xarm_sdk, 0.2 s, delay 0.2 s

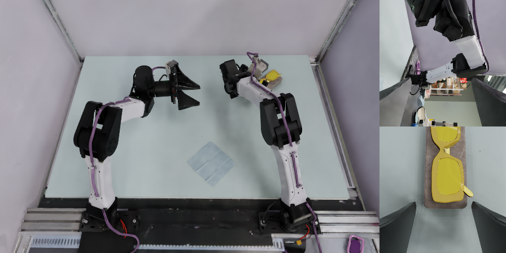R 539 -235 51, 54 -67 -51, -77 -64 2, 82. L 394 8 208, 9 -100 -1, 1 -1 100, 87. Camera -166 4 944, 50 3 -86, 1 -100 -2
right.set_servo_cartesian([538.6, -234.9, 51.2, 177.6, -59.1, -48.4])
right.set_gripper_position(805)
left.set_servo_cartesian([393.9, 8.4, 207.5, 90.6, 0.8, 5.4])
left.set_gripper_position(850)

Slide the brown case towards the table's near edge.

right.set_servo_cartesian([547.7, -246.4, 34.0, 177.5, -60.3, -48.5])
right.set_gripper_position(814)
left.set_servo_cartesian([394.0, 8.4, 207.5, 90.6, 0.8, 5.4])
